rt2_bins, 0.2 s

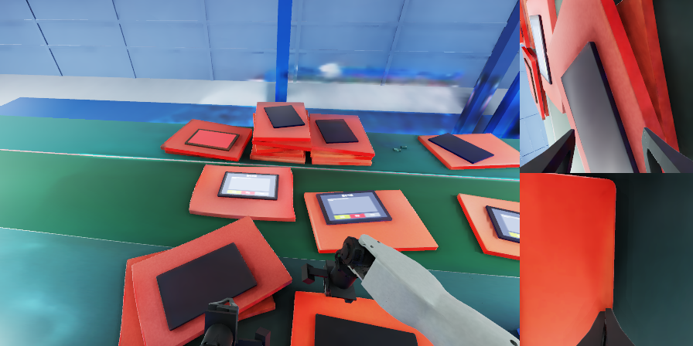R 517 -134 23, 1 19 -98, 100 -7 -1, 0. L 435 138 103, 80 -9 -59, -59 6 -80, 53. Base. Camera 154 57 750, 79 1 -62, 0 -100 -1

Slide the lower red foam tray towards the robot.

0 127 132 141 129 119 132 212 128 128 128 128 128 128 107 128 128 128
